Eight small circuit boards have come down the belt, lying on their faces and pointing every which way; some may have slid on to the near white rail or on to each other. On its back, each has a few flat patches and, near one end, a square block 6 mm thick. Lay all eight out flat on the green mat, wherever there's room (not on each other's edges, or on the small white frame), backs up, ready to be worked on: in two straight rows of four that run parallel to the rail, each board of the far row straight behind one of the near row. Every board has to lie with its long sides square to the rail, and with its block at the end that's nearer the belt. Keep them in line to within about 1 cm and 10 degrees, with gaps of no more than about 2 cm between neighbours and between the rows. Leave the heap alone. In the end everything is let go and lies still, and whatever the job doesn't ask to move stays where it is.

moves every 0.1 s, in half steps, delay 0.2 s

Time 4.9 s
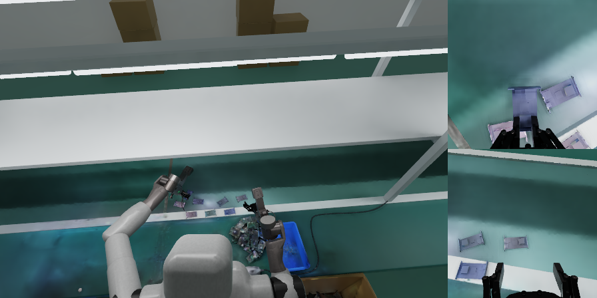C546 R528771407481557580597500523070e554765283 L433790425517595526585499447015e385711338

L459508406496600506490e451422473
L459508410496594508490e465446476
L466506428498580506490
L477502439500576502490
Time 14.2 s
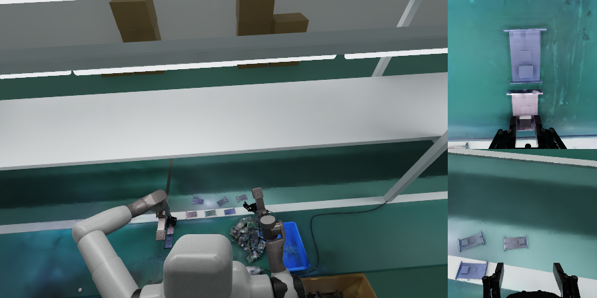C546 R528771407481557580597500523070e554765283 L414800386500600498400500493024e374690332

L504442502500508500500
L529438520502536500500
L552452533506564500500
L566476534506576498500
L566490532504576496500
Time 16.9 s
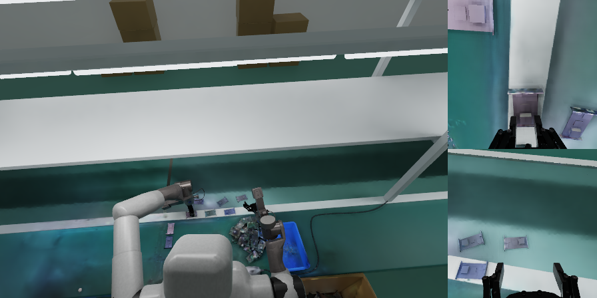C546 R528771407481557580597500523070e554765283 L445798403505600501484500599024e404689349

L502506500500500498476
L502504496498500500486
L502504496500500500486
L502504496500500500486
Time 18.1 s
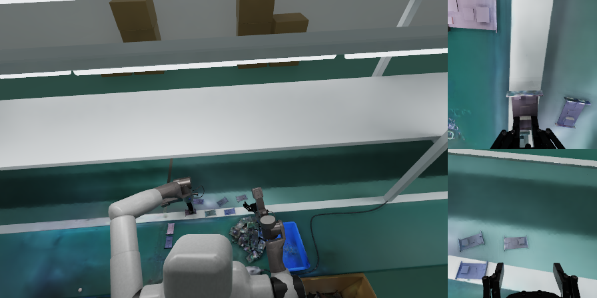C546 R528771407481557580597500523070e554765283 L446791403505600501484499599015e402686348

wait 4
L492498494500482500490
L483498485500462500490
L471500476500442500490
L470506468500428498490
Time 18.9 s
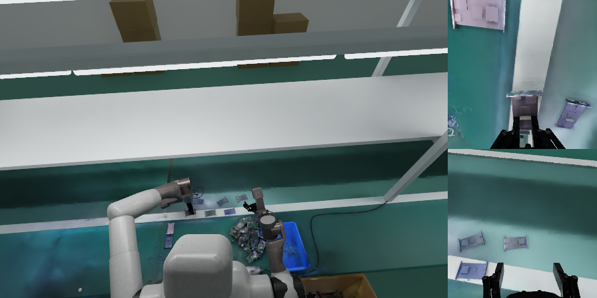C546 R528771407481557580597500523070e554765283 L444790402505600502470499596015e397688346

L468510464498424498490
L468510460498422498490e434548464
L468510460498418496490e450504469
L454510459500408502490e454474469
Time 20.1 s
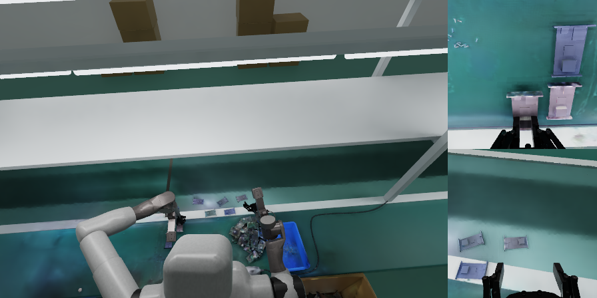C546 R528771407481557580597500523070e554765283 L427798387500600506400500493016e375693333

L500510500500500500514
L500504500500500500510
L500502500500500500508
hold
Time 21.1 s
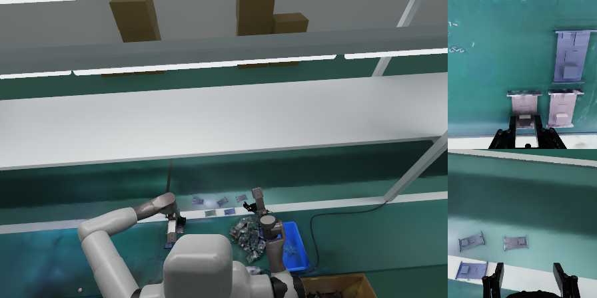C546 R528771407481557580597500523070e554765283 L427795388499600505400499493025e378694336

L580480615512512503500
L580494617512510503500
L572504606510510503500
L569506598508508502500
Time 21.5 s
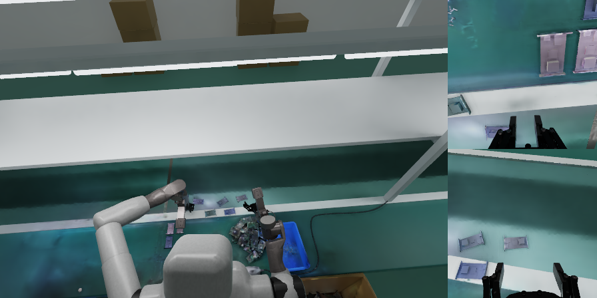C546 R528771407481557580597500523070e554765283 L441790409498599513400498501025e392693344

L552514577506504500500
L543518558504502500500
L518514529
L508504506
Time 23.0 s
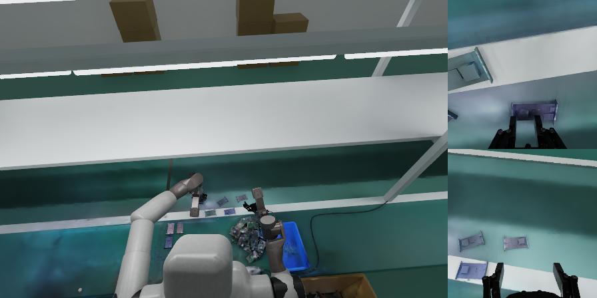C546 R528771407481557580597500523070e554765283 L453800426497598518400496505025e416704351

L502508498500500500476
L498506498500500502487
L498506498500500500487
L498506498500500500487
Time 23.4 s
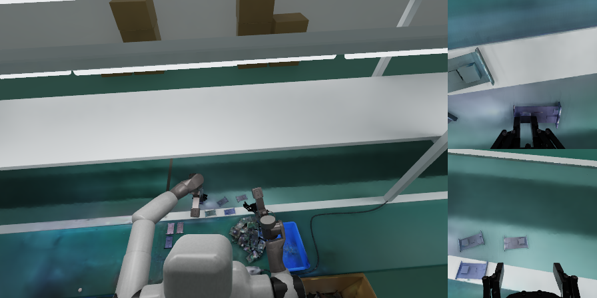C546 R528771407481557580597500523070e554765283 L454800426498598518400497505014e416704351

L498494498
L498482498
L498462498
L502444502
L502460504
L502484504
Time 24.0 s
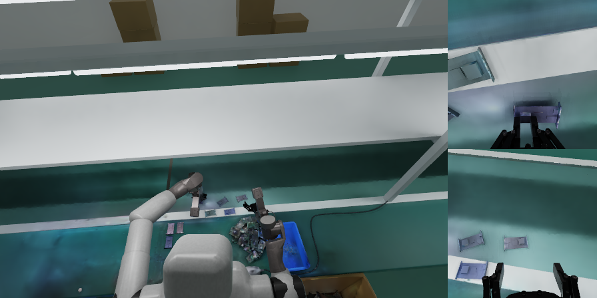C546 R528771407481557580597500523070e554765283 L453795425497598518400497505014e415702351

hold
hold
L495492486498482500490
L490484471498462500490
L484484457502446500490
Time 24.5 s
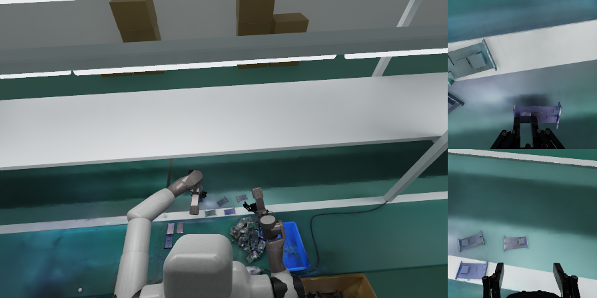C546 R528771407481557580597500523070e554765283 L453793424496598517400496499014e412699350

L483490447502434500490
L482498435500428498490
L482500435500426498490
L480502435498426498490e472482492
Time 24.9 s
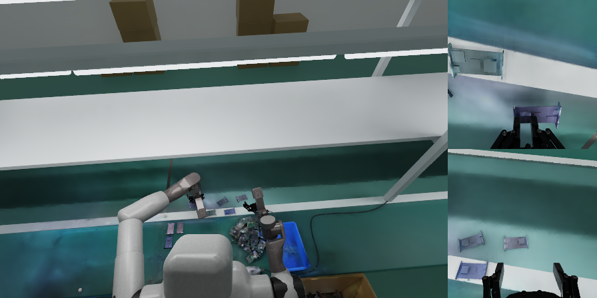C546 R528771407481557580597500523070e554765283 L449791415489598515412497453014e403697349

L482506435498426498490e480478495
L473502442502426502490
L475504439500426502490
L481506439498430500490
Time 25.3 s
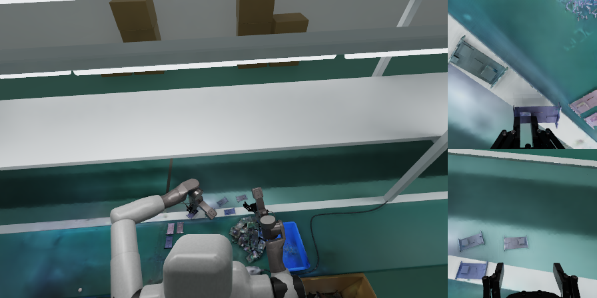C546 R528771407481557580597500523070e554765283 L444792402483598507450497413014e398696347

L483510443500436500490e484494493
L487518453500446500490e488494495
L482520465502456502490
L489526481500476500490
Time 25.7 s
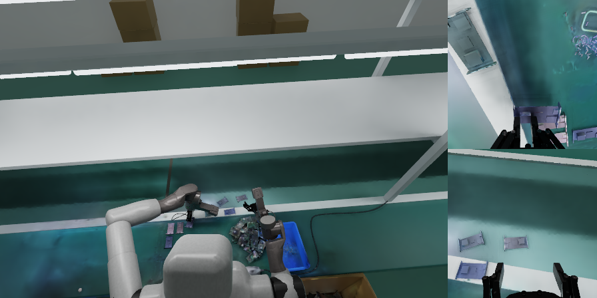C546 R528771407481557580597500523070e554765283 L441794391483598498496497400014e394697345

L499534488498492498490
L502526498
L502516498e512492507
L502502502500500500514e512478507
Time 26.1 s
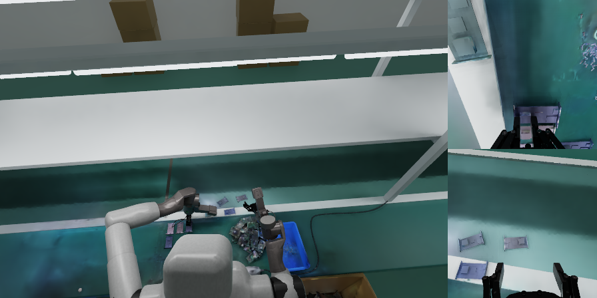C546 R528771407481557580597500523070e554765283 L439799388483598496507497400014e393699345

L498494504502502502510
L500494502502500502508
hold
hold
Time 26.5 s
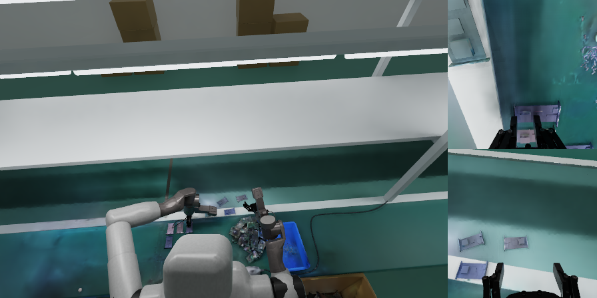C546 R528771407481557580597500523070e554765283 L440799388483598496508497400023e394697345

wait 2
L506472506500500498500
L512446509500500496500
L550448535505494482500
L583464557508488468500
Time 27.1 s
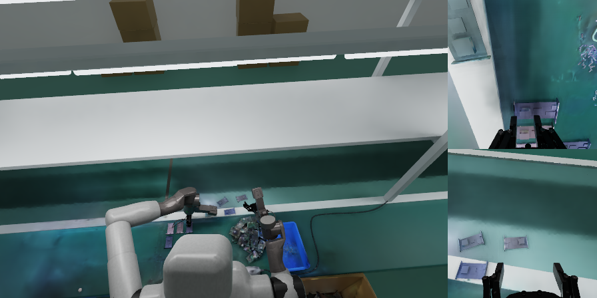C546 R528771407481557580597500523070e554765283 L441794388484599496507497400023e394696346

L589486561508486466505
L583498553506486470505e524528509
L566508538503490478500e526522509
L548508533505494486500
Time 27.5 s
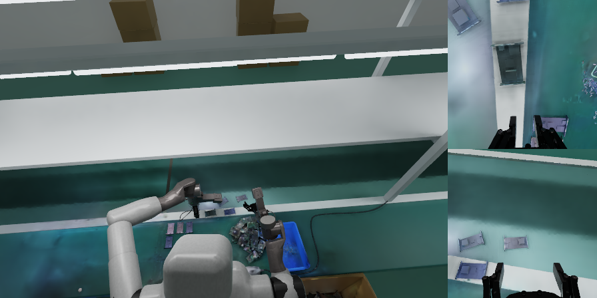C546 R528771407481557580597500523070e554765283 L457789399505600500516499401027e396698346

L525506515502496492500
L510504505
hold
hold
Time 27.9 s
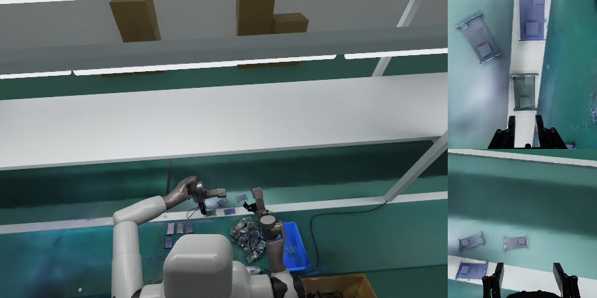C546 R528771407481557580597500523070e554765283 L463790403511599503518501402028e399701347

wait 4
L508512500
L516526501
L516532497
L512532497
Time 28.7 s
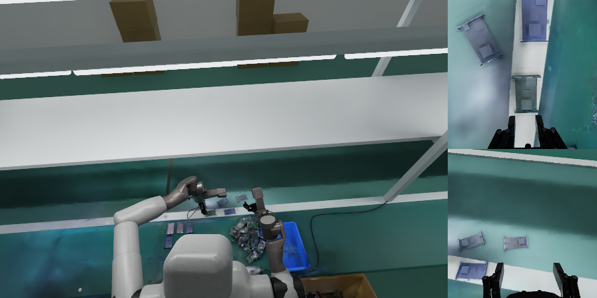C546 R528771407481557580597500523070e554765283 L465792404512599503519501402028e400702348

L504526500
L502520500
L500514500
L500512498
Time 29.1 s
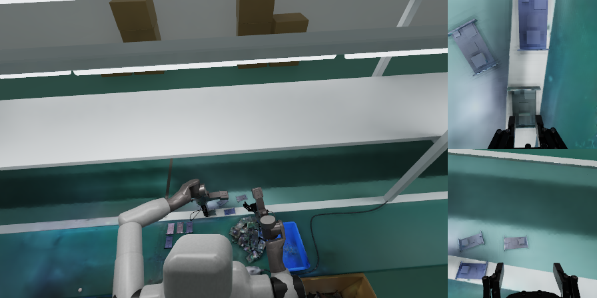C546 R528771407481557580597500523070e554765283 L466797404512599503519500402028e403705348

L498506500500500500472
L498506500500500500472e506494502
L498504500500500502484e506492502
L498504498500502502486
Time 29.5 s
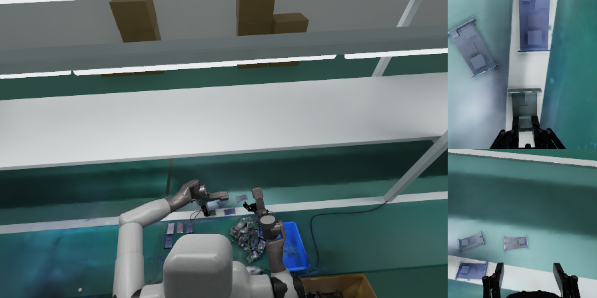C546 R528771407481557580597500523070e554765283 L466798404513599503520500402015e403706348

L498504498500502502486
L498504498500500502486
L498492498
L498482498
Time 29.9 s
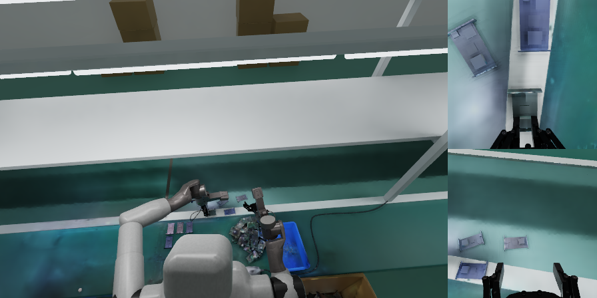C546 R528771407481557580597500523070e554765283 L466798404512599503519500402015e403705348

L498460500
L498444502
L498460504
L498484502
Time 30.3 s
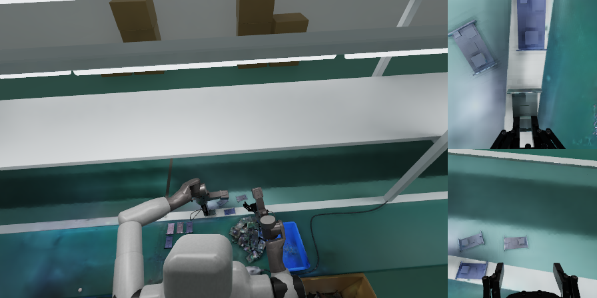C546 R528771407481557580597500523070e554765283 L466792403511599502519500402015e403702348

hold
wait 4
L485498487500520500490
L471496472500538500490
L450498459500556502490
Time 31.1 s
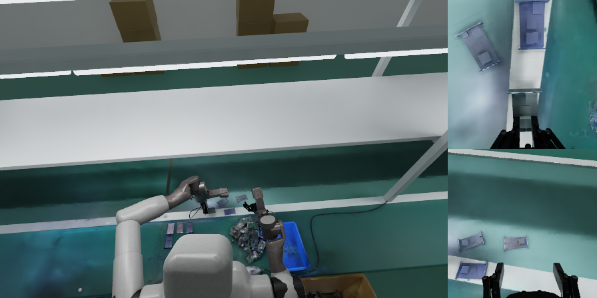C546 R528771407481557580597500523070e554765283 L466790402512599502513500401016e400699348

L443500451500568502490
L435504444500574502490
L433504442500576500490
L433504442500576500490
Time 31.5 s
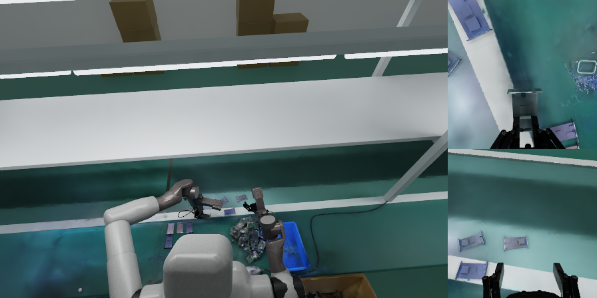C546 R528771407481557580597500523070e554765283 L456791393511599497467501406016e391693344

L433504442500576502490
L435504440498578502490
L437506440498576500490
L441508447500570500490
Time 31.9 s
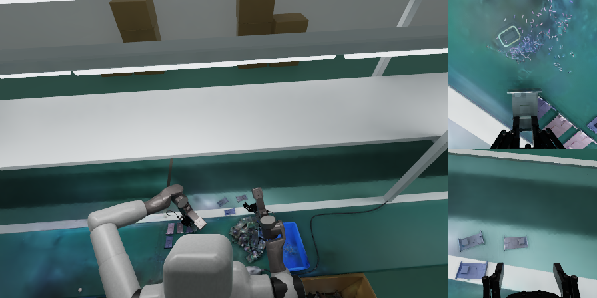C546 R528771407481557580597500523070e554765283 L442792381507599491421500439015e382688338

L447508449500566500490
L456516456498554500490
L464524464498544500490
L481532479500524500490
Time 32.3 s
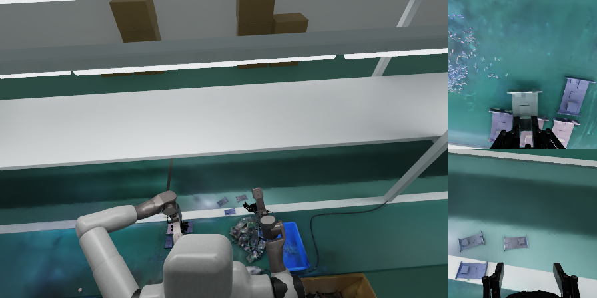C546 R528771407481557580597500523070e554765283 L431794371502599489402500482015e376687334

L497536488498506500490
L502528494
L500518498
L500506500500500500514
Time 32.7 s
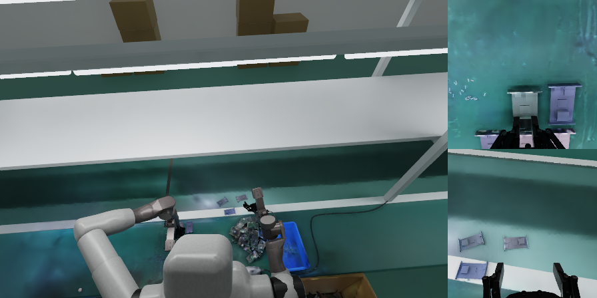C546 R528771407481557580597500523070e554765283 L428799369500599489400500493016e375689333

L502502500500500500511
L502500500500500500508
hold
hold
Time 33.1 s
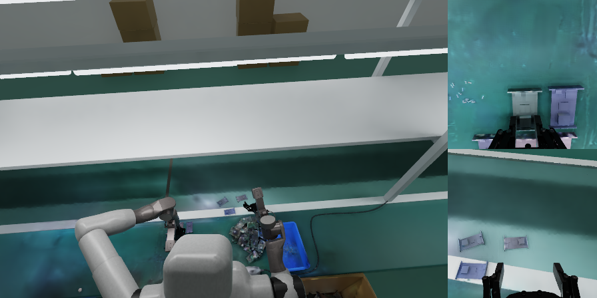C546 R528771407481557580597500523070e554765283 L428800368500599489400499493025e375689333

hold
L506470504500496500500
L510440509498490498500
L534442538498460498500
L555460561494434498500
L564482570494426498500
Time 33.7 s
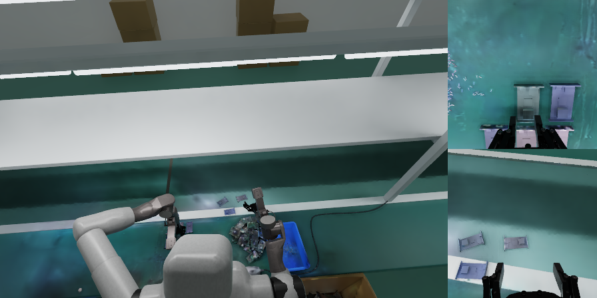C546 R528771407481557580597500523070e554765283 L431792370503599486402500478025e377687334

L564496572494424498500
L562504566492424496500
L564502568494422492500
L564502566494422492500
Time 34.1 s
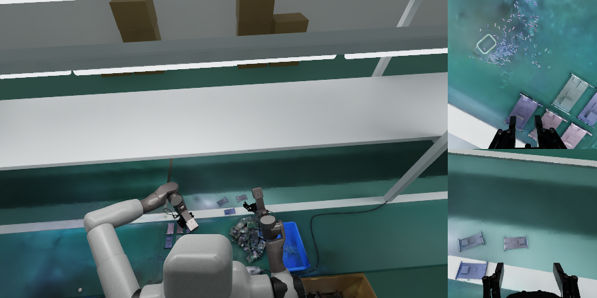C546 R528771407481557580597500523070e554765283 L445789384514598485429500429025e384688340

L566502566496424492500
L568502566499424490500
L569502564499424488500
L569504564499424488500
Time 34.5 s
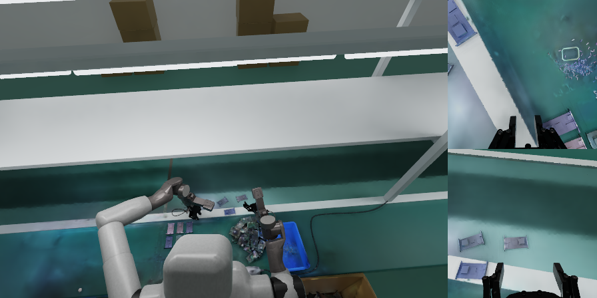C546 R528771407481557580597500523070e554765283 L458789398526596495479500402025e390694344

L570504566501424490500
L571508562503430490500
L571512558503436490500
L559518547500452492500
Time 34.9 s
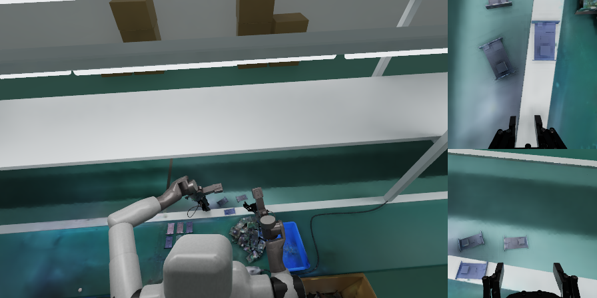C546 R528771407481557580597500523070e554765283 L471790412531594513534502406025e398704346

L550520537500466494500
L527512520500482496500
L510506503
hold
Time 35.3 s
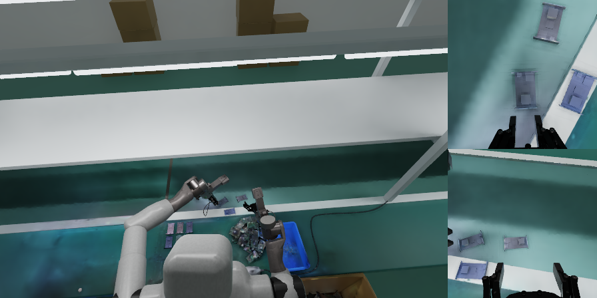C546 R528771407481557580597500523070e554765283 L481792420531593522557501418025e406713347

L498502502
L496502502
L496502502
hold
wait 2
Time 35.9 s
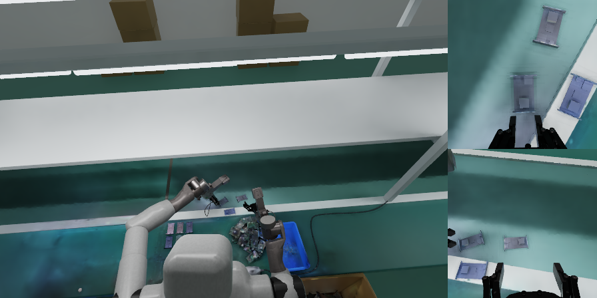C546 R528771407481557580597500523070e554765283 L481793420531593522557500418025e408715347

L510512509
L519524515
L524530509
L520532505
L510528503
L506524498
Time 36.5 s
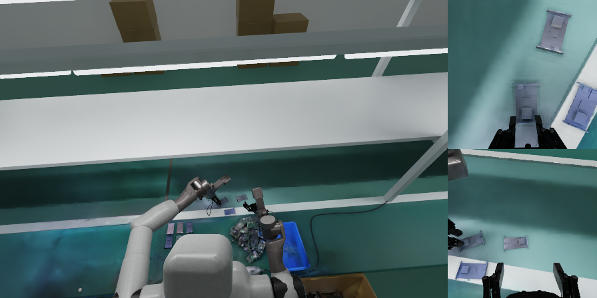C546 R528771407481557580597500523070e554765283 L484797423531593522558500418025e412716348

L502516496e508494502
L504510496e506492502
L502504498500502502475
L502504498500502502475
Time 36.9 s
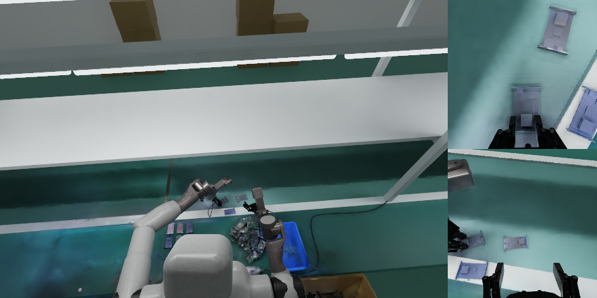C546 R528771407481557580597500523070e554765283 L484800423531593522558500419025e414716348

L502504498500502500486
L502502498500502500486
L502502498500502500486
L502492498
